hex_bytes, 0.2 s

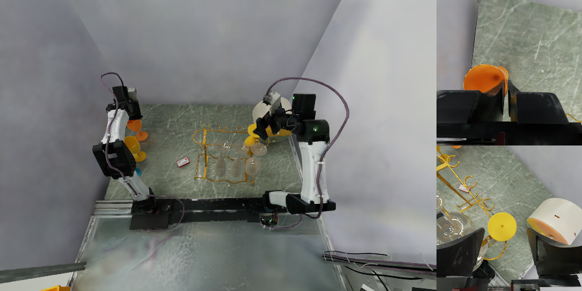R 207 566 457, -58 54 62, 66 -14 74, 87. L -418 754 636, -14 74 66, 98 0 21, 5. Camera 961, 3 85 52, 100 -4 0

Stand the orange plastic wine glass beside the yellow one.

7FE7FC7FF8068068020007FB8068097FE80D805FFF
